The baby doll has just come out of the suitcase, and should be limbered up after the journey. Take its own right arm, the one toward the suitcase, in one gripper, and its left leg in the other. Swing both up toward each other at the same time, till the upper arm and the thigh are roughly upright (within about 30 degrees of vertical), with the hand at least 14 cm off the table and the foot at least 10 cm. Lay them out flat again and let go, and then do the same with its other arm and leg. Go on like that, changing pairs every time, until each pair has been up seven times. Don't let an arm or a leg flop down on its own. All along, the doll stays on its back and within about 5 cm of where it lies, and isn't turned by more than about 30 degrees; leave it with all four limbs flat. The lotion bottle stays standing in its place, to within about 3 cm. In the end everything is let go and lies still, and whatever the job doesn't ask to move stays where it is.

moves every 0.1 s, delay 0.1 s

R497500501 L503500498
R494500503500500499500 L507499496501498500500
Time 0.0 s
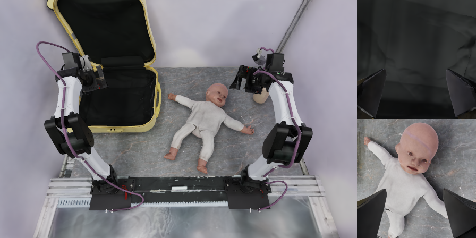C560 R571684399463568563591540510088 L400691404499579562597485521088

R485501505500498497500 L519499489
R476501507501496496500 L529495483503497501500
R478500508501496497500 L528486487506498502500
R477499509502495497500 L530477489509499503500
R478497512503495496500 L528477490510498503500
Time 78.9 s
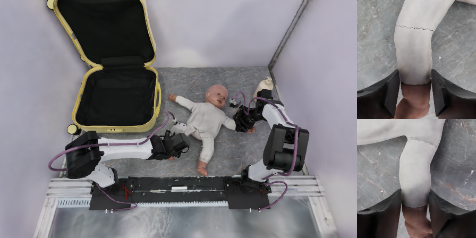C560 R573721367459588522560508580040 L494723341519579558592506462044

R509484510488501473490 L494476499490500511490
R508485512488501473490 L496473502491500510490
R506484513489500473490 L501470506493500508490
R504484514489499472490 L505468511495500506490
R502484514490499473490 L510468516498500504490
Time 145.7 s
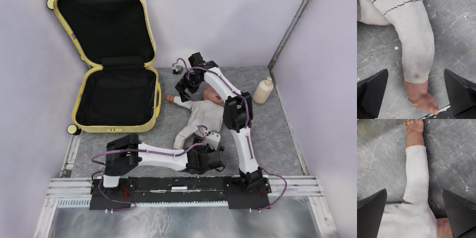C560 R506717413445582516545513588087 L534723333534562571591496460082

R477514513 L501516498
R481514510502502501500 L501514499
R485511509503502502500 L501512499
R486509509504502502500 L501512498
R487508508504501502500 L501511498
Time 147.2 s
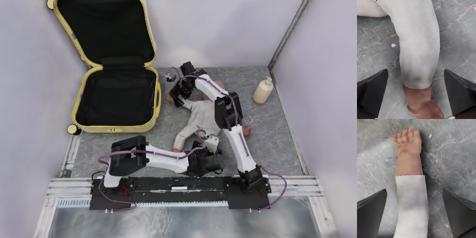C560 R500734415446583514545514588087 L534730333534561571591496460082

R494491500 L499506498
R494492500 L499506498
R494491500 L499505498
R495492499 L500502498
R496492500
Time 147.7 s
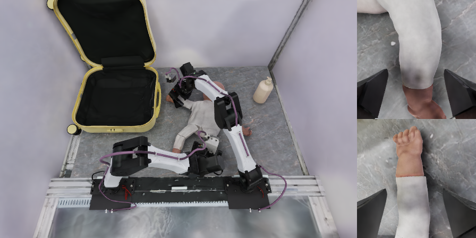C560 R499734415446583515545514588087 L533732333533562571591498459082

R498492501 L500498501
R500492501 L500498501
R500492501
R501493501
R501493501
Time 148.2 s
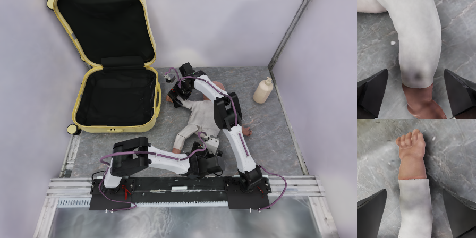C560 R498734415445582515545514588087 L533732333533561572591498460082

R501493501
R500495502
R501497501 L501498501
R501500501 L501498501
L502498501
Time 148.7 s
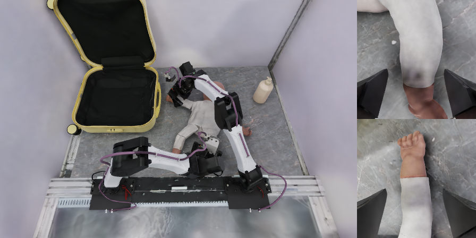C560 R498732415445582516545514588087 L533732333533561572591499460082

L502498501
L501498501
hold
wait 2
R500501500500500499460 L500500500500500500460
R500502500500500499460 L500500500500500500460
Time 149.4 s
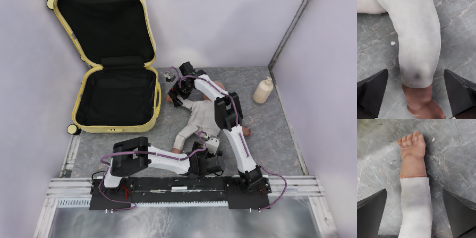C560 R498732415445582516545514588076 L533732333533561572591499460072

R494496506503500504460 L497502497498500502460
R488489512507499509478 L493504495495500504482
R485479513511499515482 L491502493492500505483
R481468513514498521485 L489501491489501506483
R481460511516497525485 L489498489487502507490
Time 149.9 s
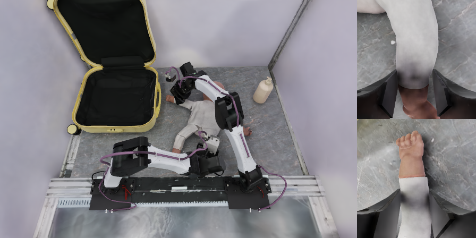C560 R498731415441579518545513588042 L533731332531563571592498461048

R483453510517497527485 L489495488485502507490
R487451508518497528490 L488491488485502507490
R491449507518497528490 L487488487485503507490
R494451505517496527490 L486486487485503506490
R497453503517496525490 L486483487486503506490
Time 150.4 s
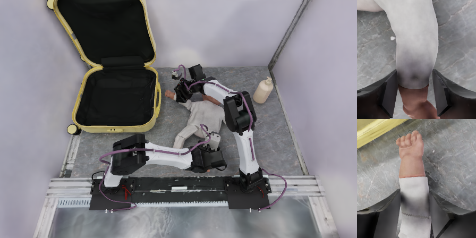C560 R498721414425560528543512590042 L533728331529573562592496462048

R499456502516496524490 L486481489486503506490
R502457500516496524490 L487478490487503506490
R504459499516496523490 L488475493488503506490
R507460498516496523490 L489472495489503505490
R508462498515496522490 L491470499491503504490
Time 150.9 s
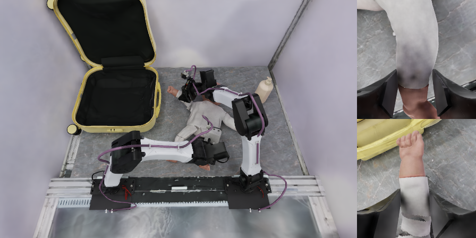C560 R502714411414539534541510591042 L533722331526581553592495462048

R509464497515496521490 L492469503492503504490
R510466497514496519490 L495469508494503503490
R511467495514496518490 L497469512496503502490
R512469495513496517490 L500474516497503501490
R513470494513497517490 L503479519498503501490
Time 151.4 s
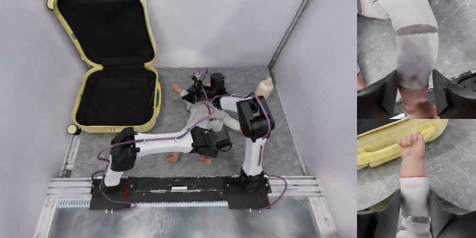C560 R508709409409518537539509592041 L533711336525584548592494462048

R513473493512497516490 L507483522499503500490
R513475493512497515490 L510486524499503500490
R513478493510498513490 L511489527500503499490
R512482494509498512490 L512492528501503498490
R509487495508498510490 L512496525501503498490
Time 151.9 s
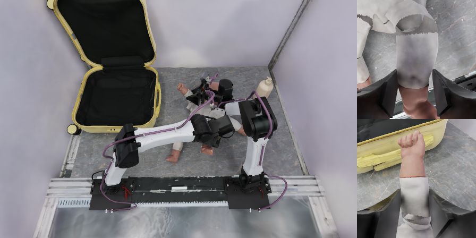C560 R513707407408506538539508592041 L534705343525585547593494463048

R506491496507498508490 L512498523501502498490
R504495498506498506490 L511500519500502497490
R503499499504498504490 L510501515500502497490
R502505500501498502490 L509501507500501496490
R501511500498498499490 L509501504500499496490
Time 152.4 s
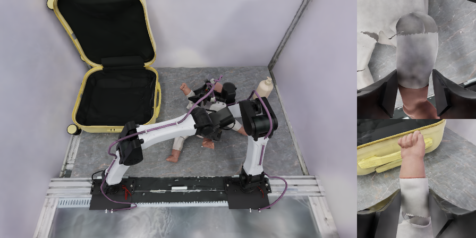C560 R515706406408502539539509592041 L536704348525584548593494463048

R499516501495498495490 L508502496501497495490
R497520502493498492490 L507503489501496494490
R494523502490498488490 L506506481501495494490
R492526502489499486490 L503509474501494494490
R491528503488500484490 L502513469500495494490
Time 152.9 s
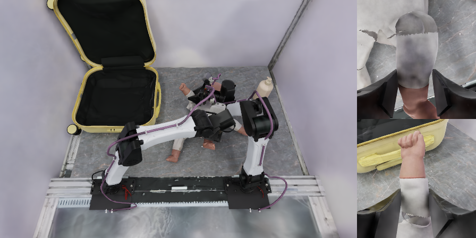C560 R513707407407508536537510592041 L536705346524582552594493467048

R490530503488500483490 L502516468499496494490
R490531502488500482490 L504519472501496494490
R490533500488499481490 L506521479502496493490
R491535498487499480490 L508521486506497492490
R491537497487499479490 L509520492509497492490
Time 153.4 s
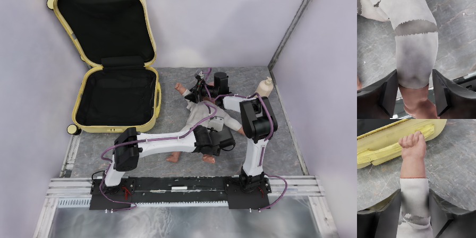C560 R509709409410527535539512591041 L535715333523583551595493469048

R489540496486498478490 L509515498512498491490
R488543495486496478490 L509510503514499491490
R487547494485495477490 L508508505515499492490
R488550492484495476490 L508505506515499492490
R491553490483496475490 L508503507515499492490
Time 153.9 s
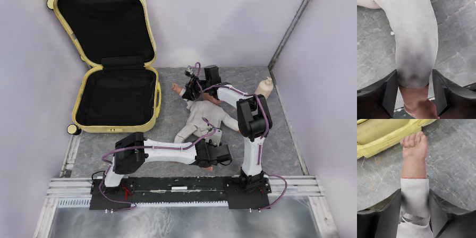C560 R505712412418548531542512590041 L534725331524576560595495469048

R494556487482496473490 L508505507515499492490
R496558486482496472490 L508507507515499492490
R498561485481496471490 L507509507514499493490
R499561485482496472490 L506511506513499494490
R501559485484497475490 L506512505511499494490
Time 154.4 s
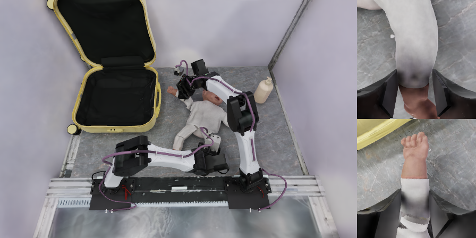C560 R499720415432570523543512590041 L534730331526567570594497467048

R505552483486497479490 L506510505509499495490
R506546484488498483490 L504509504507499496490
R506541485489498485490 L503507503505500496490
R505540487490498487490 L502509504505499497490
R504539488491498488490 L502510503504500498490
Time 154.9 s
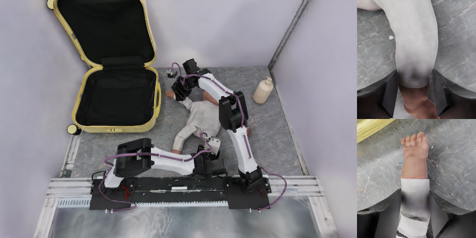C560 R498725415438576519542512590041 L534732331527562573594498467047

R503537490492498490490 L501511502
R501533492494499492490 L499513501502500500490
R500530493495499493490 L498514501
R500528493495499494490 L498514500
R500527493495499494490 L498514501
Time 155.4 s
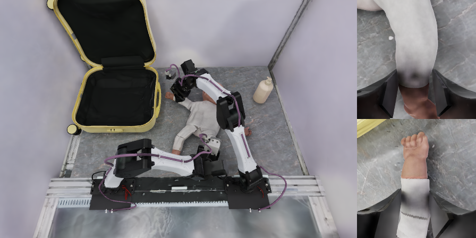C560 R497727416440578517542512590041 L534732331528562574594498467047

R500527493495499494490 L498514502
R501525493495499494490 L498514502
R501524493496499494490 L498514501
R501524493496499494490 L498514499
R501522493496499495490 L498514499
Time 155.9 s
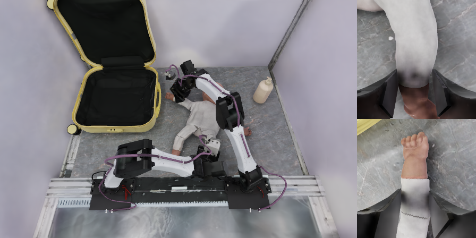C560 R497731415442580516542513590041 L535732331528560575594498467047

R501516493496499496490 L498514499
R501510494497499498490 L498514499
R501509495497499498490 L498514499
R501509495 L498514499
R501509495 L498514499
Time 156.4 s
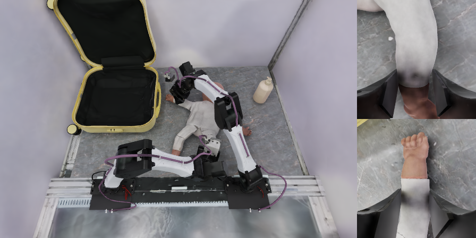C560 R497732415443581515542512590041 L535732331528560575594498467047

R501508495 L498514499
R501508495 L498514499
R501496495498500499540 L498499499499501502536
R501484495498500499540 L498483499499501502536
R503472496499500501540 L495480499498501503531
